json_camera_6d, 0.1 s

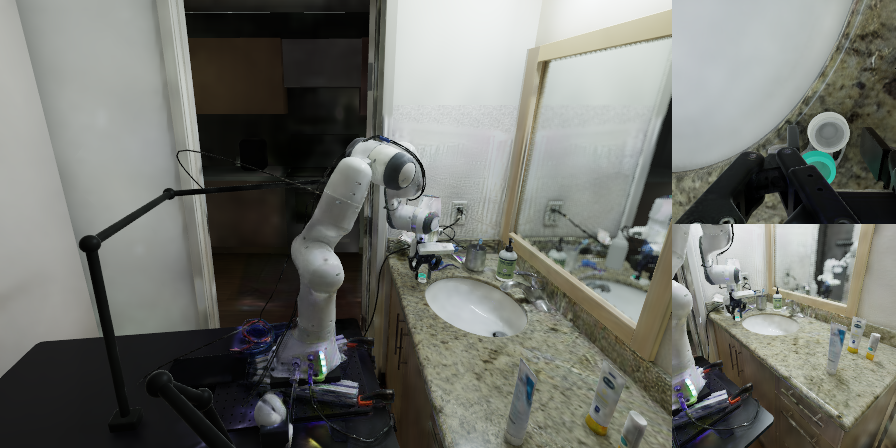R 360 219 1439, 0 94 33, -100 2 -7, 50. Camera 704, 0 -95 -33
{"arm": {"position": [0.360, 0.219, 1.439], "rotation": [0.077, 0.331, -0.941, -0.997, 0.023, -0.073], "gripper": 0.050}}

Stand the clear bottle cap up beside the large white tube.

{"arm": {"position": [0.361, 0.174, 1.431], "rotation": [0.189, 0.326, -0.926, -0.982, 0.061, -0.179], "gripper": 0.050}}
